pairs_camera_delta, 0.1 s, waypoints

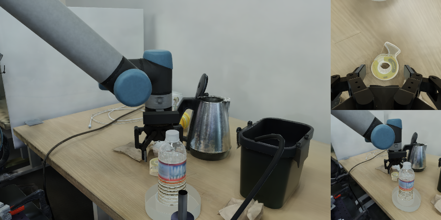R -19 135 823, 0 95 30, -99 3 -11, 69. Camera 416, 0 -95 -30

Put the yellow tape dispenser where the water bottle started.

position x=+0 y=+19 z=+6 rotation rx=+0.0 ry=-3.8 rz=-1.1 grip=+1
